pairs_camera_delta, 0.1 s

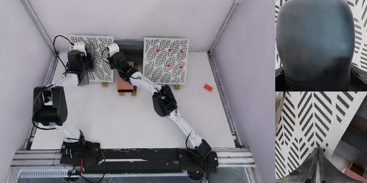R -173 -205 1055, -54 -60 60, 84 -47 28, 0. L -317 -183 1003, -7 -60 80, 100 -4 5, 65. Camera 928, 0 -52 -86

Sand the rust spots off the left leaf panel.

R: position x=+6 y=+17 z=+24 rotation rx=-3.4 ry=+2.6 rz=-1.2 | L: position x=+18 y=-22 z=-13 rotation rx=+3.1 ry=+1.8 rz=+2.5 grip=-41
